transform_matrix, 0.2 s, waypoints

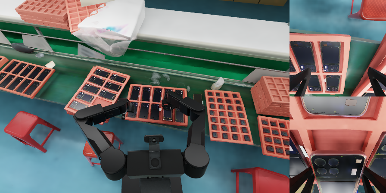R 530 -167 57, -21 4 -98, -15 -99 -1, 76. L 461 192 163, 11 -1 -99, 11 99 1, 96. Camera -149 40 1312, 54 0 -84, -3 -100 -2
right matrix: 0.966 -0.149 -0.213 0.530 -0.143 -0.989 0.044 -0.167 -0.217 -0.012 -0.976 0.057; gripper: 0.076
left matrix: -0.988 0.110 0.109 0.461 0.110 0.994 -0.006 0.192 -0.109 0.006 -0.994 0.163; gripper: 0.096

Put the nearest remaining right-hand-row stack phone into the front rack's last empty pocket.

right matrix: 0.964 -0.156 -0.217 0.530 -0.152 -0.988 0.034 -0.170 -0.220 0.000 -0.976 0.054; gripper: 0.036
left matrix: -0.990 0.093 0.102 0.460 0.093 0.996 -0.008 0.195 -0.102 0.001 -0.995 0.161; gripper: 0.098
